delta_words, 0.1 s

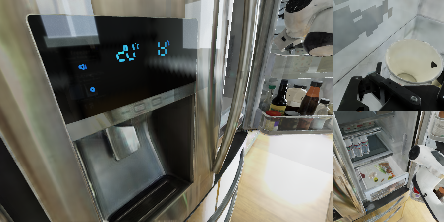R 624 104 783, 63 52 58, 67 1 -74, 88. Camera 497, -2 43 90, 100 5 0

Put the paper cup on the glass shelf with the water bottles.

R left 1 up 1 away 2 tipnear 1
